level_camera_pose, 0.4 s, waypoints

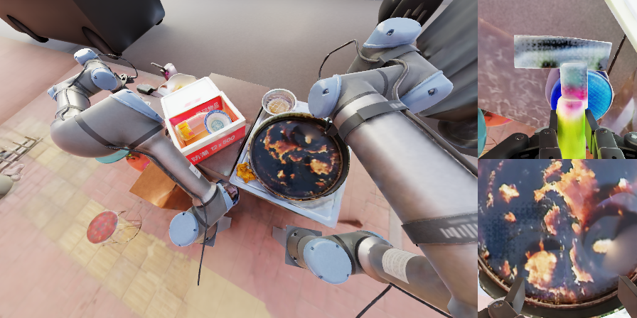R 305 483 345, 0 100 0, 19 0 98, 87. L -671 586 617, 0 100 -1, 100 0 -4, 26. Camera 767, -8 91 40, 100 9 0
R576621336500600500519500598087 L332647404500600499600500496026

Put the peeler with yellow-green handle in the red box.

L373635397500600500591500459000
